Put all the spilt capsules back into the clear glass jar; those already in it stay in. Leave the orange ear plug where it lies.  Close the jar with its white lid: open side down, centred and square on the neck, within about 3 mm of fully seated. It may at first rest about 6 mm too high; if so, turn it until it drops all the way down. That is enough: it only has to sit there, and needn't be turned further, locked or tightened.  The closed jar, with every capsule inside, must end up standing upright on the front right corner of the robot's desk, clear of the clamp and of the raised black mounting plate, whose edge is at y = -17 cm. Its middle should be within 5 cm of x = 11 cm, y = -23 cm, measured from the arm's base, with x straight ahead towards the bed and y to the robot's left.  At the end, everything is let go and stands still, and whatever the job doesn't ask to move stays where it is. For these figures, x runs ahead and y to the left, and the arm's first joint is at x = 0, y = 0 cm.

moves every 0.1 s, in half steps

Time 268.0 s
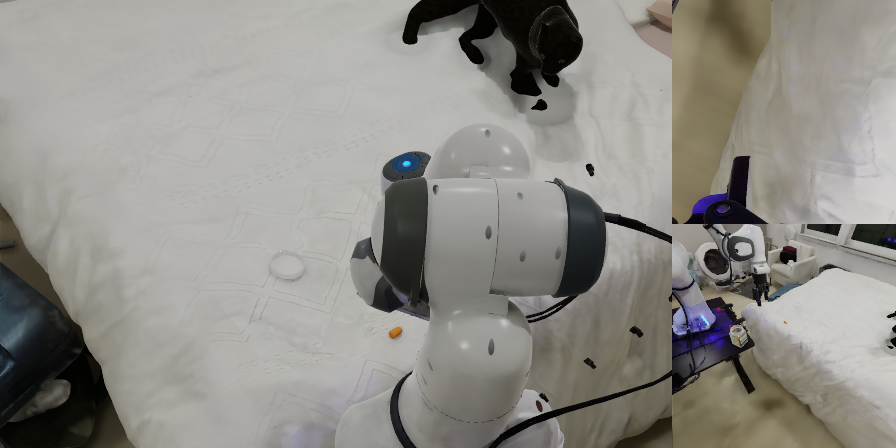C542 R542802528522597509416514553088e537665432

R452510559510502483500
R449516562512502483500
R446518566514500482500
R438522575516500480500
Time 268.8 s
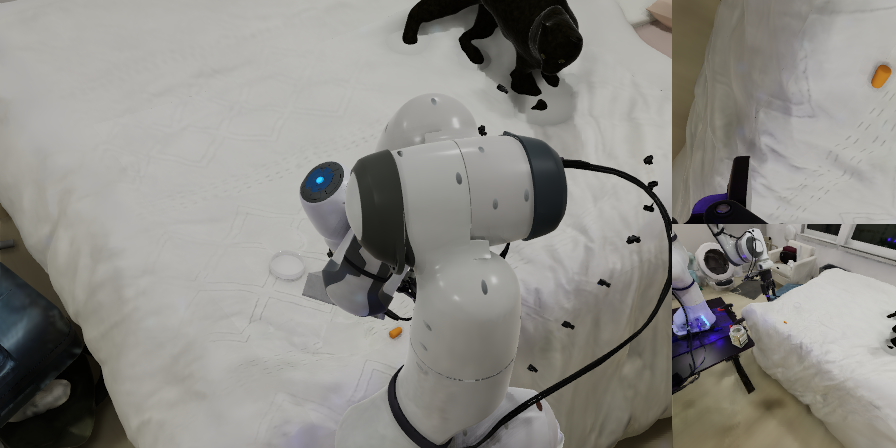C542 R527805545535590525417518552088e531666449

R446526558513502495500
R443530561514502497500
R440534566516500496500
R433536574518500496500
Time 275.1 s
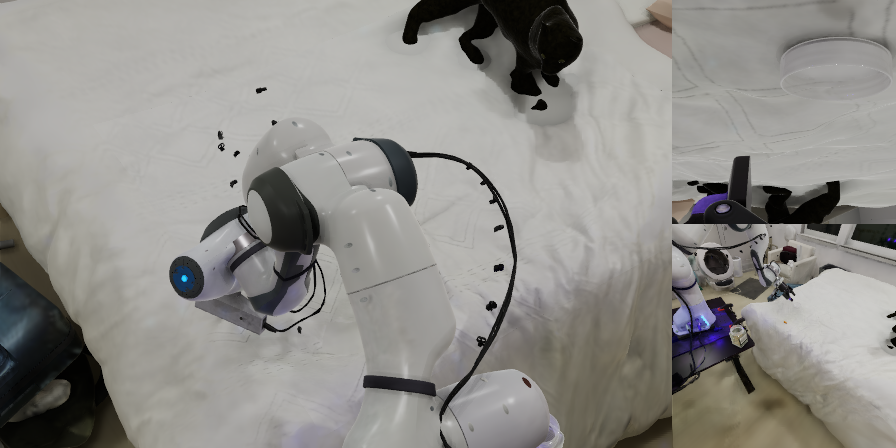C542 R478837603538557573412496548088e501710499

R512564575508496517500
R503564565505496513500
R495560555504496509500
R487548540504494507500
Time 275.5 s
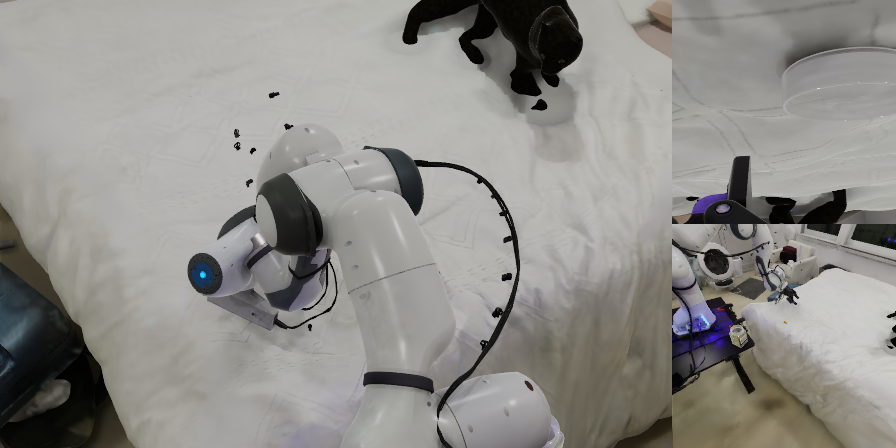C542 R482843610536557573413493549088e503716503

R484534528503494505500
R484526520503494505500
R486518518503494505500
R485516516503494505500
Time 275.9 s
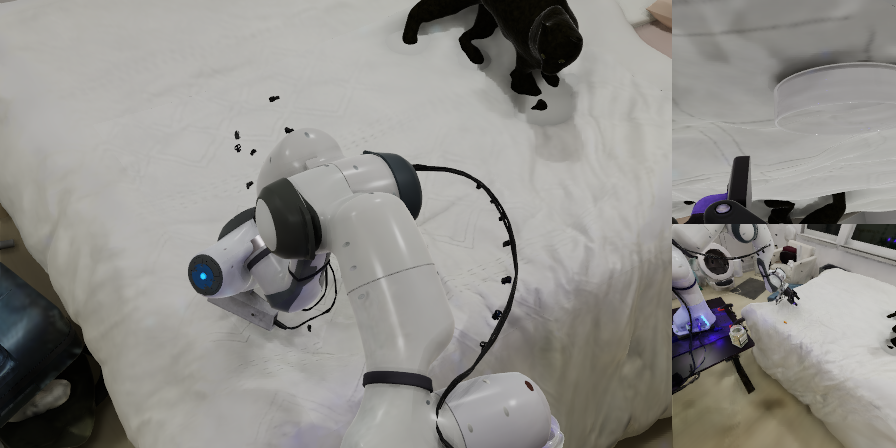C542 R481845612536557574413492549088e503719504

R487516513503494505500
R490516511503496503500
R494514508
R494514501
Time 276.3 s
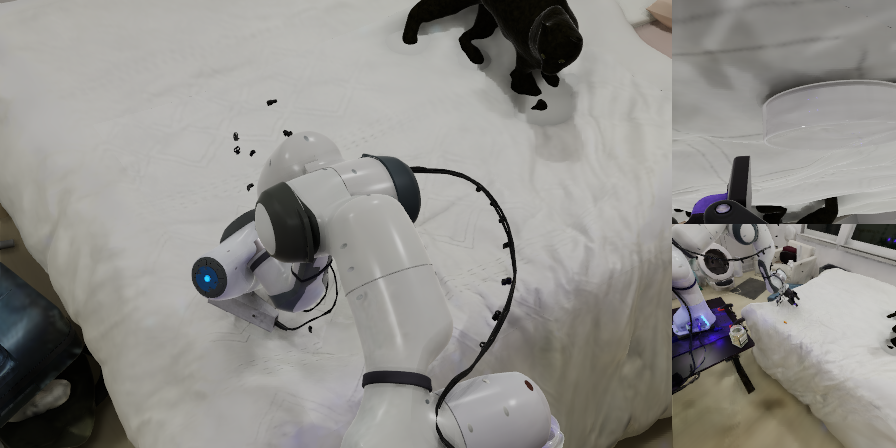C542 R480847613533557575412490547088e502721504

R497514495
R500514490e507504504
R504514489e512504505
R506510490
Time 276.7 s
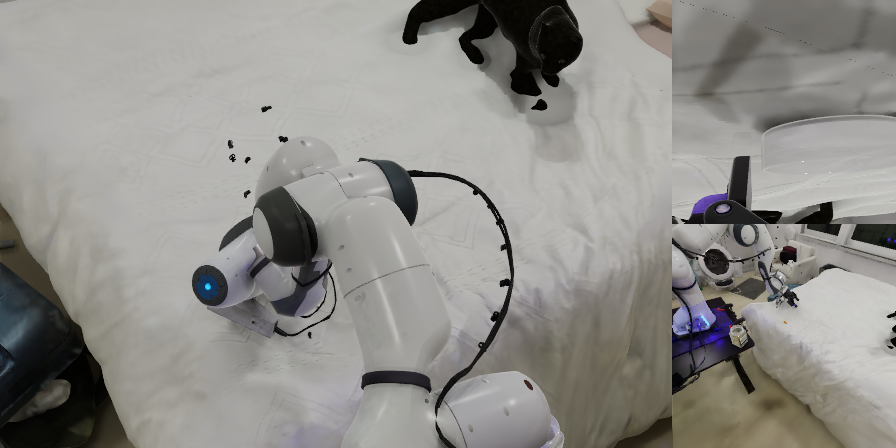C542 R479850612532557576411490545088e502723505

R506506492
R507500494
R507496496
R505494497500502500460
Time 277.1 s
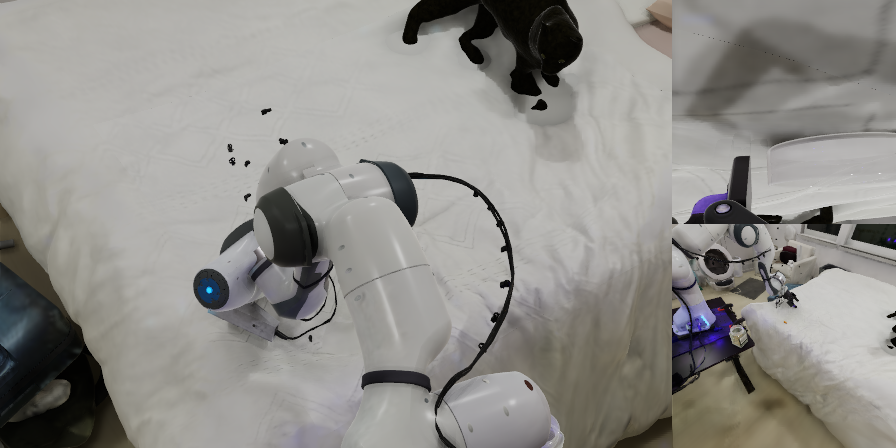C542 R479851612532557576411490545086e502723505

R505492497500502500460
R505494497500502500460
R507492496500504500460
R507494496500502498460
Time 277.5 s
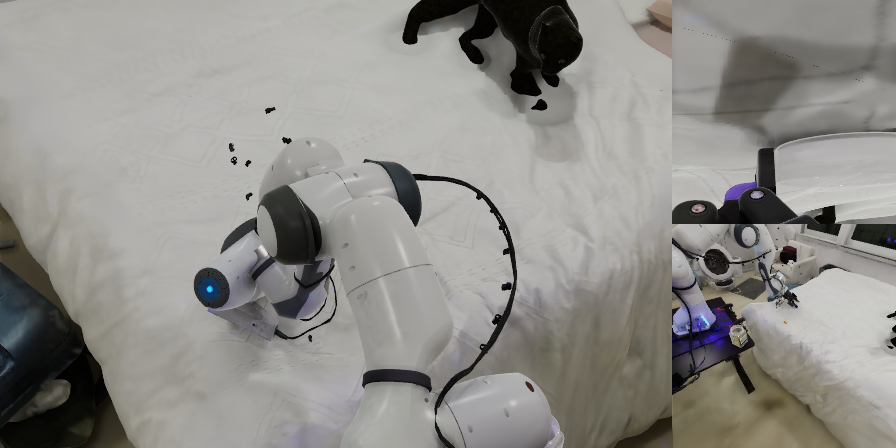C542 R480851612532558575412489546067e503723506

R505494495500502498460
R503494495500500498460
R502496493
R502496493
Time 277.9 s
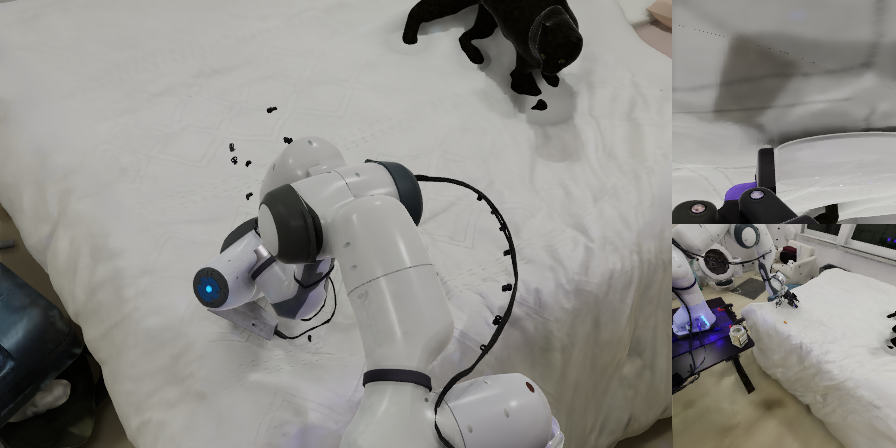C542 R480851612532557575412489547067e503723506

R503496495
R501494496
R501474498
R501456498
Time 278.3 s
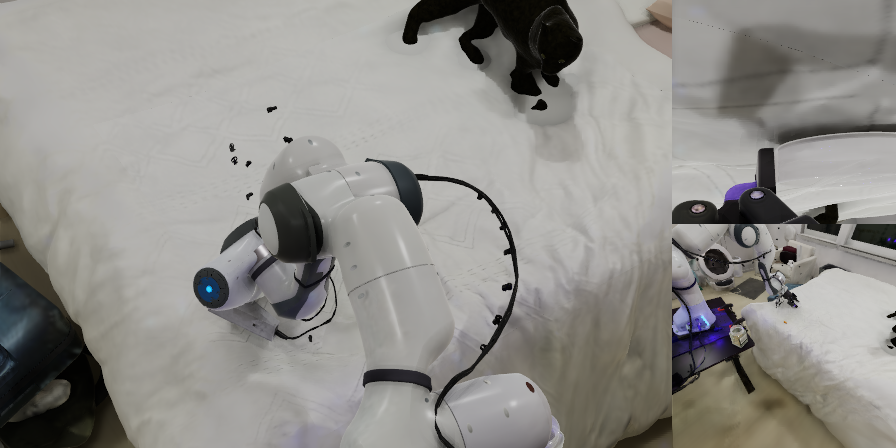C542 R480850612533557575412489546067e504722505

R510426498500498498490
R521404493
R526420490490492486490
R525444486482486476490
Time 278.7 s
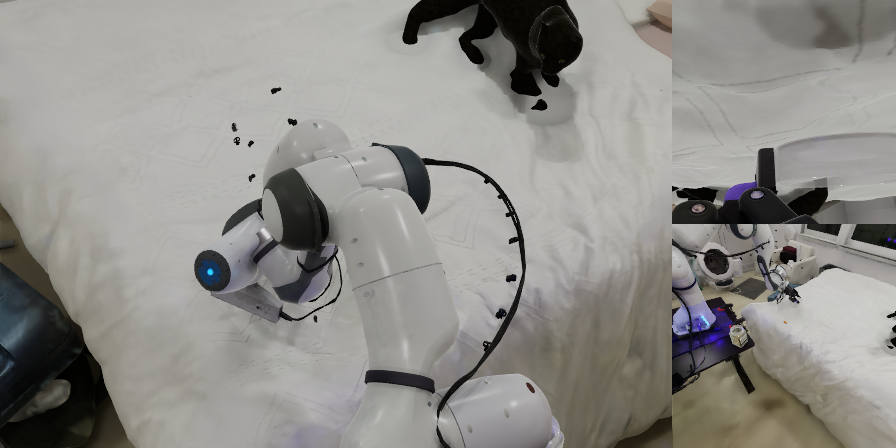C542 R482838613533555576410494543067e505714503

R522472482474482467490
R519490483471480466490
R515498486471478464490
R516498490471478464490
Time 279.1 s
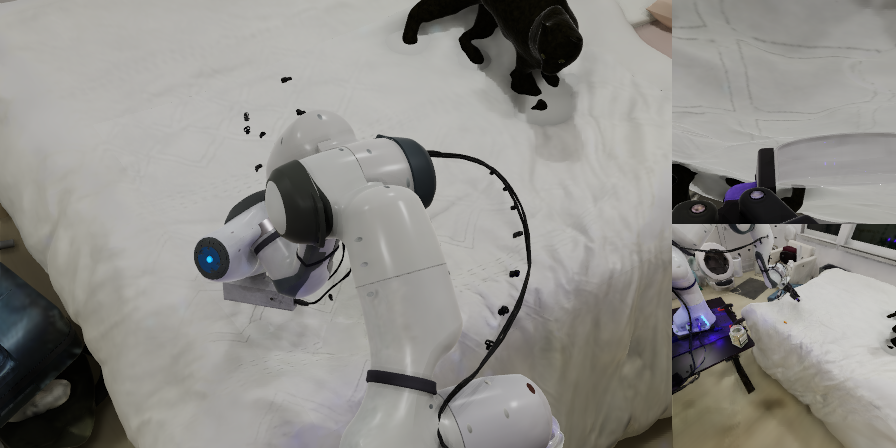C542 R485835611536558573407517533067e506710501

R519496493471478464490
R519494495471478466490
R521492495471478466490
R521494495471478464490
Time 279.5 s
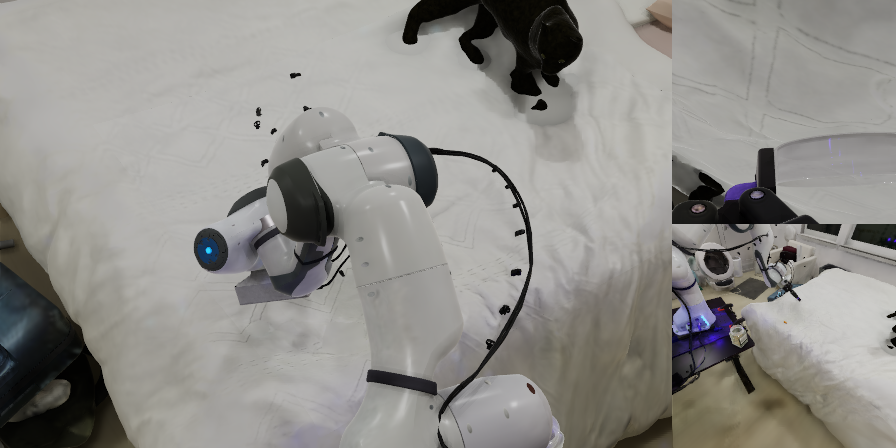C542 R487834610540560570410539518067e507708501

R523494494471478464490
R523494494473478463490
R525494494473478463490
R527494493475478463490
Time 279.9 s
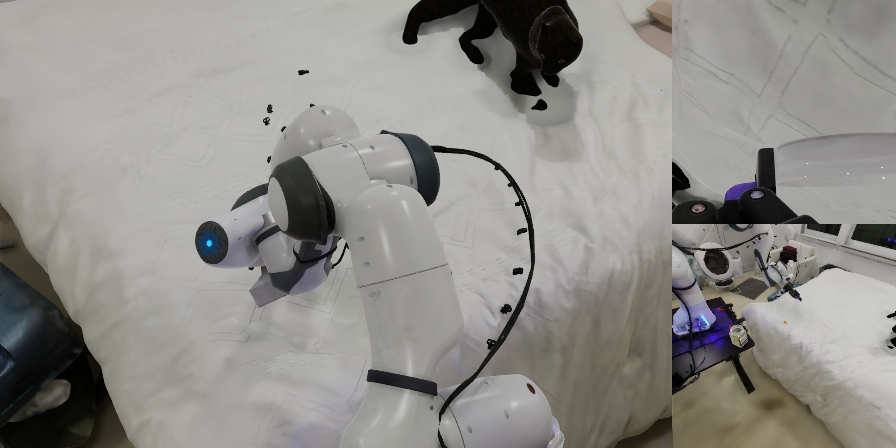C542 R490833609543561567418557500067e507707500

R527492493474480461490
R528492495474480461490
R528490495474480461490
R526490496475478463490
